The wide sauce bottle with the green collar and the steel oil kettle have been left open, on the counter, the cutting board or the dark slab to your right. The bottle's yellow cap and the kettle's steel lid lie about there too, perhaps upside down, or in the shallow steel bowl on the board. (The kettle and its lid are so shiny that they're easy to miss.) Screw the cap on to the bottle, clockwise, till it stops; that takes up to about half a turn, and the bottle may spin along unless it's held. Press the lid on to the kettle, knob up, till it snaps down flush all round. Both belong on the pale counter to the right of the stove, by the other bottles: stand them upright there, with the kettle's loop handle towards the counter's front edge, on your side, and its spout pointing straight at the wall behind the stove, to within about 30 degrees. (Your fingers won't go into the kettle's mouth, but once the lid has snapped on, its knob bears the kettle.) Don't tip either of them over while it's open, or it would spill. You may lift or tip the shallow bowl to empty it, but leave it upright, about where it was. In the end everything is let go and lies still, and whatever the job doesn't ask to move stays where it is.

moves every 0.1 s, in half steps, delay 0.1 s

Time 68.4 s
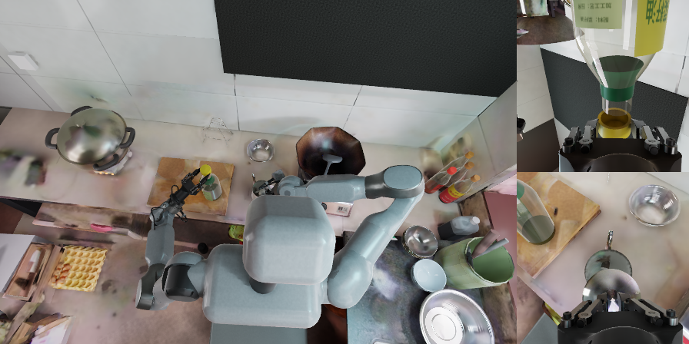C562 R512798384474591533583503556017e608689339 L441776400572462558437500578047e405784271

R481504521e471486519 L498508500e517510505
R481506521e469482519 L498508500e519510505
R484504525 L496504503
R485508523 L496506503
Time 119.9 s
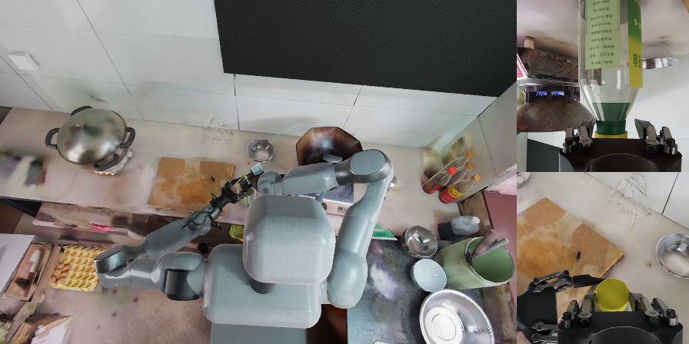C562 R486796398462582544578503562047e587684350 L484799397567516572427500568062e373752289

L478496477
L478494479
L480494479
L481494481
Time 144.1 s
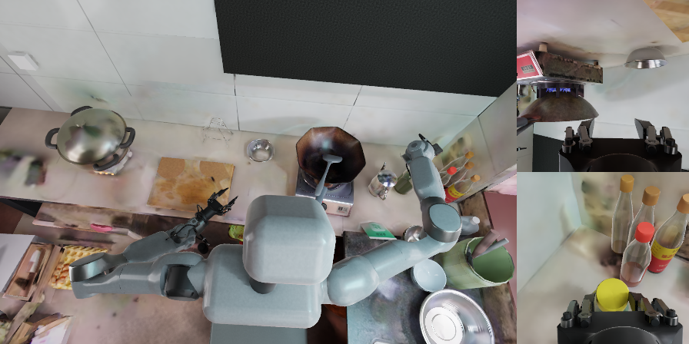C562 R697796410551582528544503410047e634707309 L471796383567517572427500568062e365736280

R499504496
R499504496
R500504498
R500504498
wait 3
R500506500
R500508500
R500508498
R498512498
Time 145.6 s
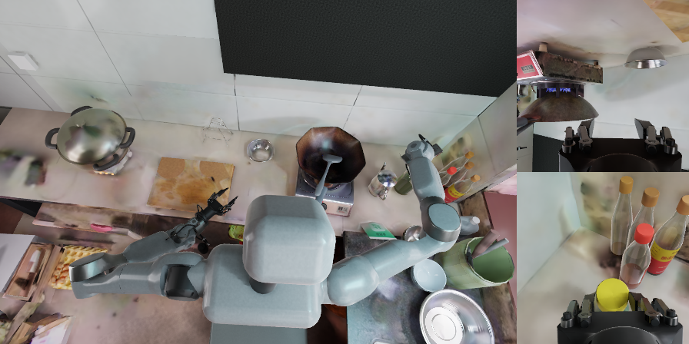C562 R698796410552581528544503410047e634707309 L471796383567517572427500568062e365736280

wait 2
R500502500500500500520
R500502500500500500520
R500502500500500500517
R497506496500500500505
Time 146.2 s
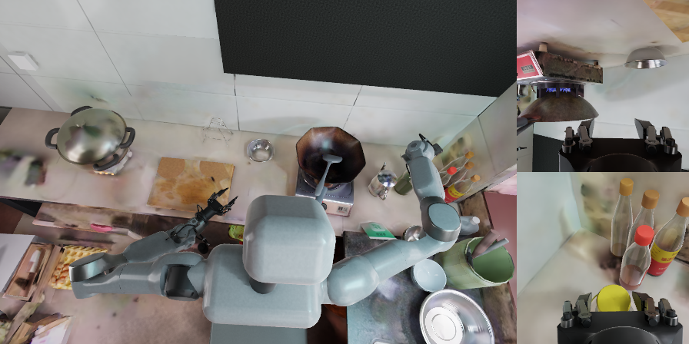C562 R698795410552581528544503410063e634707309 L471796383567517572427500568062e365736280

R497506496
R497506496
R501504496
R495490495
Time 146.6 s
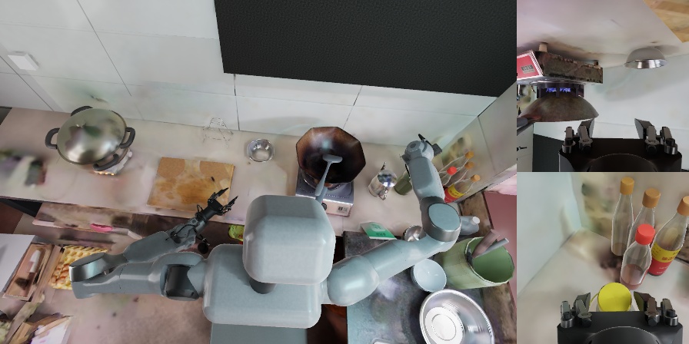C562 R697796410552581529544503410066e635706309 L471796383567517572427500568062e365736280

R489474494
R481452493
R475436494
R473430494
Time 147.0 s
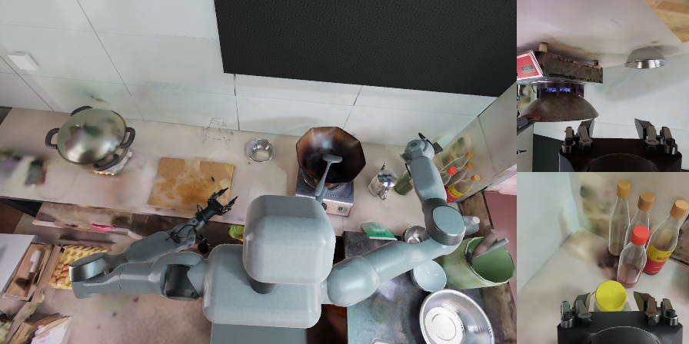C562 R694789407552581527544502410066e636705305 L471796383567517572427500568062e365736280

R473428494
R483456497
R494480503
hold
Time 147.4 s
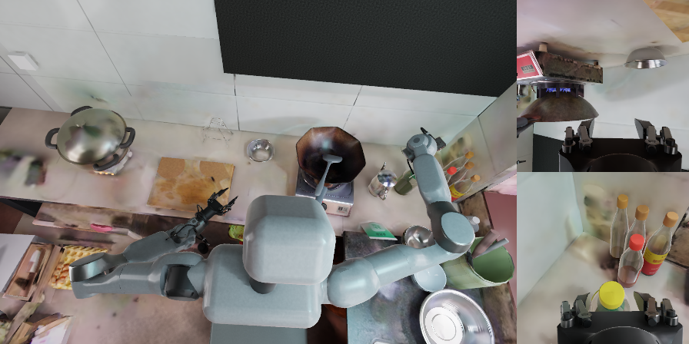C562 R691780407552581528544503410066e637703302 L471796383567517572427500568062e365736280

hold
hold
hold
hold
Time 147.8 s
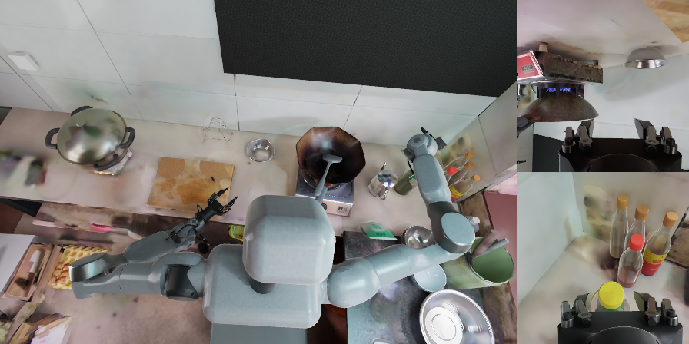C562 R691780407552581528544503410066e637703302 L471796383567517572427500568062e365736280

hold
hold
hold
hold
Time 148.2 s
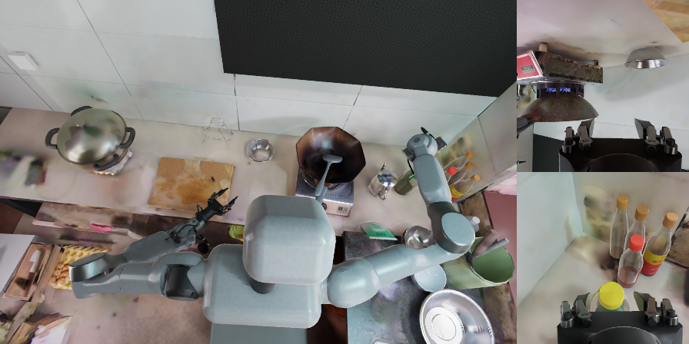C562 R691780407552581528544503410066e637703302 L471796383567517572427500568062e365736280

hold
hold
hold
hold
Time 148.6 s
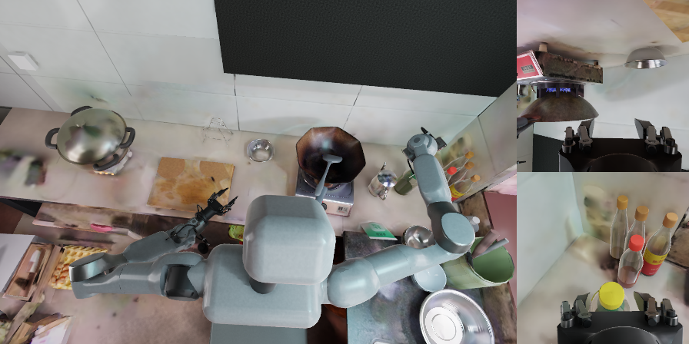C562 R691780407552581528544503410066e637703302 L471796383567517572427500568062e365736280

done
